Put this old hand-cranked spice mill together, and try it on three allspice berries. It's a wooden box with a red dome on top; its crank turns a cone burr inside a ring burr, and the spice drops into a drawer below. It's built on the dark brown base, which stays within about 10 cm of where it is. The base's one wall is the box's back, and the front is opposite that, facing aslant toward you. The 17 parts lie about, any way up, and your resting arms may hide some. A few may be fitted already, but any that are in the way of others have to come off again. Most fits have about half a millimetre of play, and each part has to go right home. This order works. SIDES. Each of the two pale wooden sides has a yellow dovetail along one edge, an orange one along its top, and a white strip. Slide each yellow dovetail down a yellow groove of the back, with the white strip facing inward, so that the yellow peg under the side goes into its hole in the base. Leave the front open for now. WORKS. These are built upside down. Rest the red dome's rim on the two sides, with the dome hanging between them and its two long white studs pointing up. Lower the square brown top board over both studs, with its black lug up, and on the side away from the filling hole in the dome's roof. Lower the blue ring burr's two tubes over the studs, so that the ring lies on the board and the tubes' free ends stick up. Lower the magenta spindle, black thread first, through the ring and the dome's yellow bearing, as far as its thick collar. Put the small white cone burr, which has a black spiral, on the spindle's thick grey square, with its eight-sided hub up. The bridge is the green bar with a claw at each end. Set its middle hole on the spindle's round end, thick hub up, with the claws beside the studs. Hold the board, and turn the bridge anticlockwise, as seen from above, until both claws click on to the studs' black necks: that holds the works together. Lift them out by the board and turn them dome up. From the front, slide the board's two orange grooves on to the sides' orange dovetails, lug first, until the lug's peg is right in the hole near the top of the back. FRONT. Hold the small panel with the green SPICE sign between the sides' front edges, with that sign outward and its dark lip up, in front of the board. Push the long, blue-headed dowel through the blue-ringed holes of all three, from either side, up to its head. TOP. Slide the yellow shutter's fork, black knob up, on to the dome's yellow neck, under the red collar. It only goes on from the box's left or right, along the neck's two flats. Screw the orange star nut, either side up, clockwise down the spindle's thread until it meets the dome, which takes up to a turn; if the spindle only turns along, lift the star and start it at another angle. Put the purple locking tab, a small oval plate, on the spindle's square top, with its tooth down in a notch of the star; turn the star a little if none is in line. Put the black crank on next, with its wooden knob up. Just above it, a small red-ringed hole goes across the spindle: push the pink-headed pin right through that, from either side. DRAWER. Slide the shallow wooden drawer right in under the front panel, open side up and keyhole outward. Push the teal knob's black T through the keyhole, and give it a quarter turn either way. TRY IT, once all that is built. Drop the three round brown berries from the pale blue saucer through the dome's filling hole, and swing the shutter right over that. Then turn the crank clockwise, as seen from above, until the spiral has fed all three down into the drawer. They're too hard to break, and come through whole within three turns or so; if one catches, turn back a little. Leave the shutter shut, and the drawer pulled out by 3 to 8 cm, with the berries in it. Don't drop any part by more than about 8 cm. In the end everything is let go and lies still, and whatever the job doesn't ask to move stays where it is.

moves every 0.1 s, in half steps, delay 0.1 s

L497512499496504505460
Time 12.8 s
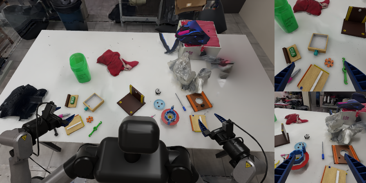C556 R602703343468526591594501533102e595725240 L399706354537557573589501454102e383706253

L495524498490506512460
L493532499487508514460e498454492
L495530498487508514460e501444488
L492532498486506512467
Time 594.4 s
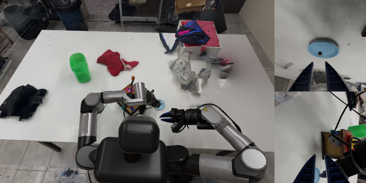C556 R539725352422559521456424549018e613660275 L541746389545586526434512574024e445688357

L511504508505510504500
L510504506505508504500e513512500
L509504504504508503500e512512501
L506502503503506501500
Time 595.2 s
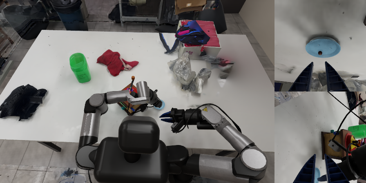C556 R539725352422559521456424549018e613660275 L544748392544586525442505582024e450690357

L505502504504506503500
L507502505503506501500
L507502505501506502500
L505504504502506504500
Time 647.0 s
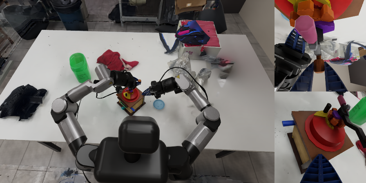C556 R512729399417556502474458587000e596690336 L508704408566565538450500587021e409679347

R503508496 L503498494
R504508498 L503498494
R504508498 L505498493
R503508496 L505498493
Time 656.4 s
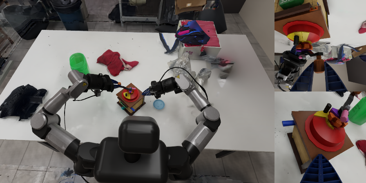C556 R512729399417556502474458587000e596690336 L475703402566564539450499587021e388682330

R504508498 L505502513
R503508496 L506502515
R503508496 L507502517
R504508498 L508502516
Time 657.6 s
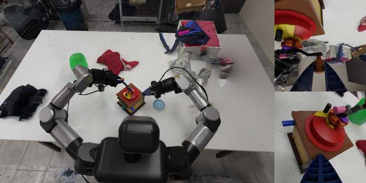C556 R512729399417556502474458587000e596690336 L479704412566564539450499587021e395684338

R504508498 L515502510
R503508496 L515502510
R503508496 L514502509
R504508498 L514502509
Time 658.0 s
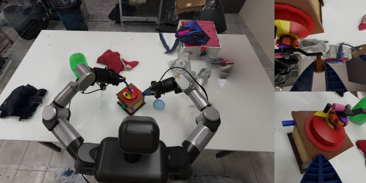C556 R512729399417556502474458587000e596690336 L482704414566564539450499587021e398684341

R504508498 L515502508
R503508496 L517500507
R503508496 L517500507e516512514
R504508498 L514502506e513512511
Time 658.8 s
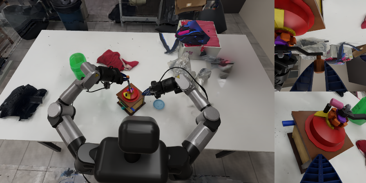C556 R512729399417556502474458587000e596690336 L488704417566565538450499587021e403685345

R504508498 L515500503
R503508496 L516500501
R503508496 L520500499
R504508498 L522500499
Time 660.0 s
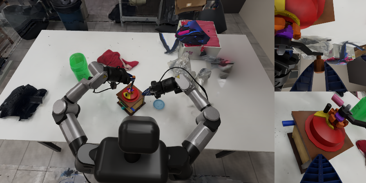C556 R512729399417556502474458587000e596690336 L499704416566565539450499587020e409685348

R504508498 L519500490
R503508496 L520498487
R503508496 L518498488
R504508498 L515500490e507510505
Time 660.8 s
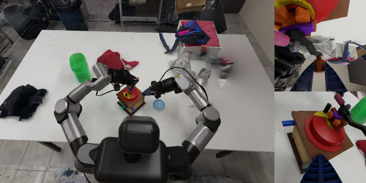C556 R512729399417556502474458587000e596690336 L505704412566565539450499587020e410685349

R504508498 L513500486
R503508496 L510500485
R503508496 L512500484
R504508498 L511500483
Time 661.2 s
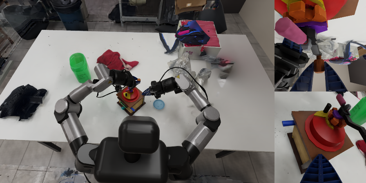C556 R512729399417556502474458587000e596690336 L507704410566565538450500587020e411685349

R504508498 L511500483
R503508496 L509500486
R503508496 L506500486
R504508498 L504500482
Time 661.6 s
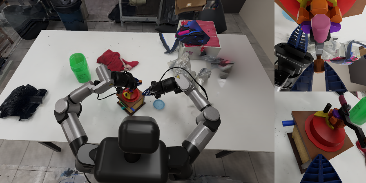C556 R512729399417556502474458587000e596690336 L509704407566565538450499587020e411685349

R504508498 L506500481
R503508496 L506500481
R503508496 L505500484
R504508498 L503500485
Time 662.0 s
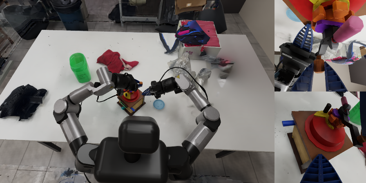C556 R512729399417556502474458587000e596690336 L510704403566565538450500587020e410684349

R504508498 L502500483
R503508496 L500500479
R503508496 L500500479
R504508498 L501500484e496508500
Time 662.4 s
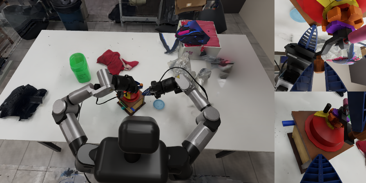C556 R512729399417556502474458587000e596690336 L511704399566565538450499587020e409684348

R504508498 L499500485e495510498
R503508496 L499502480
R503508496 L496502480
R504508498 L494500480
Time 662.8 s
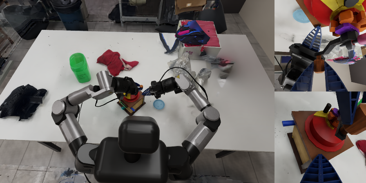C556 R512729399417556502474458587000e596690336 L510704396566565538450499587020e408684348

R504508498 L496500484
R503508496 L494500485
R503508496 L494502485
R504508498 L493502486
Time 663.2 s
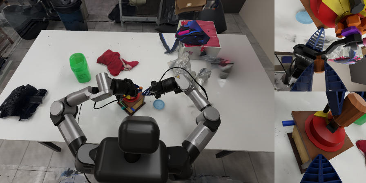C556 R512729399417556502474458587000e596690336 L509704393566565539450499587020e406684346

R504508498 L493500486
R503508496 L495500487
R503508496 L496500488
R504508498 L495500491
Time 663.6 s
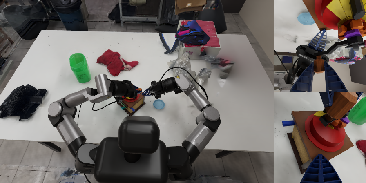C556 R512729399417556502474458587000e596690336 L508704391566565539450499587020e404684345

R504508498 L495500491
R503508496 L495500491
R503508496 L495500491
R504508498 L494500492
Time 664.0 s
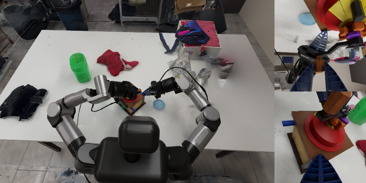C556 R512729399417556502474458587000e596690336 L507704389566565539450499587020e403683345

R504508498 L494500492
R503508496 L494502492
R503508496 L495502491
R504508498 L494500492
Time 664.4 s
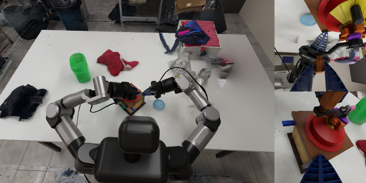C556 R512729399417556502474458587000e596690336 L506704388566565539450499587020e402683344

R504508498 L493500490
R503508496 L494502492
R503508496 L497502495
R504508498
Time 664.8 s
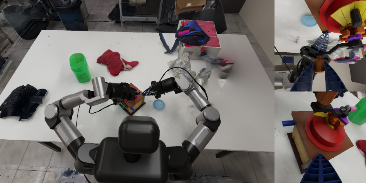C556 R512729399417556502474458587000e596690336 L505704387566565539450499587020e400683343

R504508498
R503508496
R503508496
R504508498
R504508498
R503508496
R503508496
R504508498 L493500495
R504508498 L487500489
R503508496 L484500488
R503508496 L484500488
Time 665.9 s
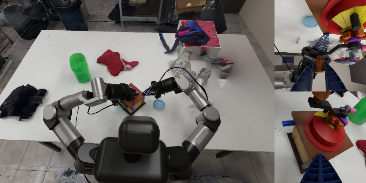C556 R512729399417556502474458587000e596690336 L503704385566565538450499587020e399683341

R504508498 L489500492
R504508498 L487500493
R503508496 L485500492
R503508496 L483500493
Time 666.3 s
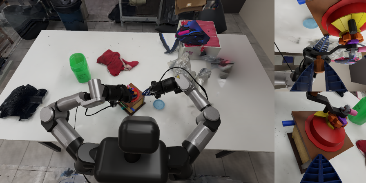C556 R512729399417556502474458587000e596690336 L501704383566565538450499587020e396683339

R504508498 L483502493
R504508498 L487502493
R503508496 L486502496
R503508496 L484502495
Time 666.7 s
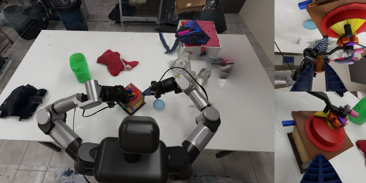C556 R512729399417556502474458587000e596690336 L497704382566565539450499587020e393682336

R504508498 L480502497
R504508498 L480502497
R503508496 L486502499
R503508496 L486502499
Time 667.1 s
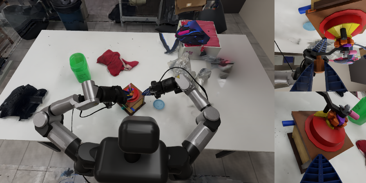C556 R512729399417556502474458587000e596690336 L494704381566565539450499587020e390682332

R504508498 L482502500
R504508498 L480502501
R503508496 L480502501
R503508496 L483502502
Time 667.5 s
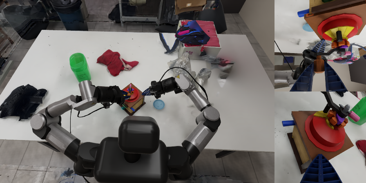C556 R512729399417556502474458587000e596690336 L490704381566564539450499587020e388682330

R504508498 L484502504e493510495
R504508498 L482502505e493512495
R503508496 L483502507
R503508496 L481502508
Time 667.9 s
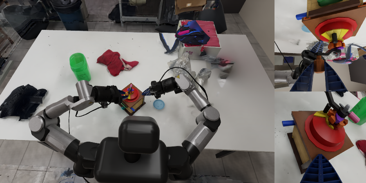C556 R512729399417556502474458587000e596690336 L487704382566564538451499587020e386683328

R504508498 L483502507
R504508498 L484502508
R503508496 L485502510
R503508496 L482502512
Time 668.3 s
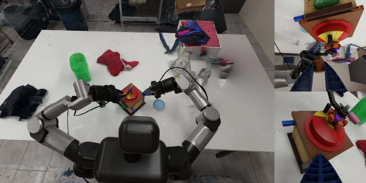C556 R512729399417556502474458587000e596690336 L484704383566564538451499587020e385683326

R504508498 L482502512
R504508498 L485502510
R503508496 L486502512
R503508496 L485502515
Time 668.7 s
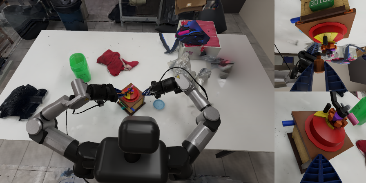C556 R512729399417556502474458587000e596690336 L481704385566564538451499587020e384683325

R504508498 L483502516
R504508498 L483502516
R503508496 L487502514
R503508496 L490502515
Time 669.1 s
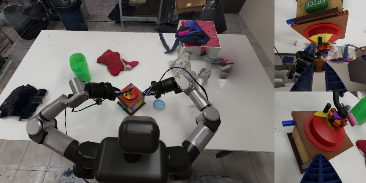C556 R512729399417556502474458587000e596690336 L478704388566564538450499587020e384684324

R504508498 L491502516
R504508498 L491500518
R503508496 L491502518
R503508496 L491502514
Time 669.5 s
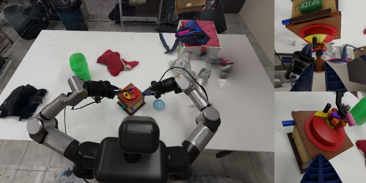C556 R512729399417556502474458587000e596690336 L476704391566565539450499587020e384685325

R504508498 L494502514
R504508498 L496502518
R503508496 L495502521
R503508496 L493502522
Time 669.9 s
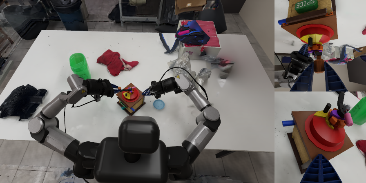C556 R512729399417556502474458587000e596690336 L475704394566565538450500587020e385686326

R504508498 L495502516
R504508498 L498500517
R503508496 L500500521
R503508496 L501500522
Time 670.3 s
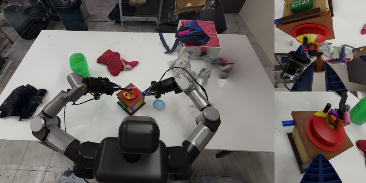C556 R512729399417556502474458587000e596690336 L474704397566565538450500587020e386687328

R504508498 L500502521e511516517
R504508498 L499502516e509514513
R503508496 L502500517
R503508496 L502500521
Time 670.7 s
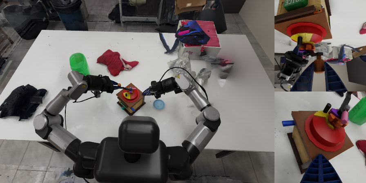C556 R512729399417556502474458587000e596690336 L474704400566565538450500587020e388688331

R504508498 L505500522
R504508498 L504500520
R503508496 L504500516
R503508496 L504502516
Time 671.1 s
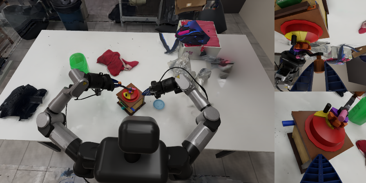C556 R512729399417556502474458587000e596690336 L475704404566565538450500587020e390689334

R504508498 L508502519
R504508498 L509502520
R503508496 L510500519
R503508496 L507500514
